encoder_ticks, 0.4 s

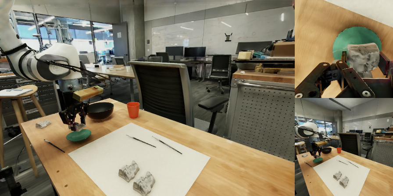R joints 17 15 2 -139 0 154 -92, 463 160 70, -1 0 -100, -93 -36 1, 49. Camera 240 -468 387, 70 64 -31, 67 -74 -2
2245,2215,2068,469,2048,3795,1003,49

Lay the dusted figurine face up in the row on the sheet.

2241,2219,2060,470,2053,3798,1036,9
